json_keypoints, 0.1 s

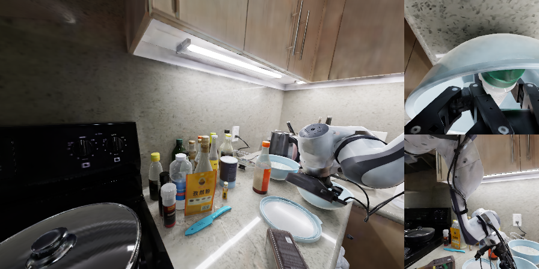R 497 -289 44, -5 -53 -85, 100 -8 0, 38. Camera 378 394 393, 81 -54 -21, -55 -84 3
{"arm": {"points": [503.0, -226.0, 145.9, 468.6, -286.8, 44.1, 526.2, -291.6, 43.9]}}

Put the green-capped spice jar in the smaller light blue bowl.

{"arm": {"points": [503.8, -226.1, 145.0, 488.3, -288.3, 43.1, 508.7, -290.1, 43.1]}}
